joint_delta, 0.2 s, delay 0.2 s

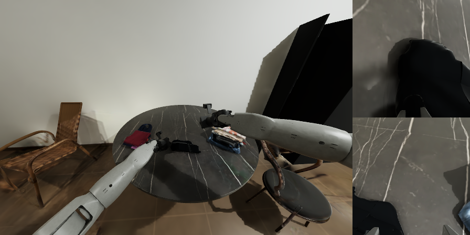R joints -88 -48 90 102 -113 -25 -47, 734 -107 255, 79 18 -58, 23 -97 1, 42. L joints 40 34 -44 -82 103 28 -27, 777 119 38, 69 -46 -56, -2 -79 62, 10. Torso joints -415. Base. Camera 149 62 608, 88 1 -47, 1 -100 -1

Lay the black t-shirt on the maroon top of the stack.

R500500500500500500500502 L513499516473512538440490 B500500500
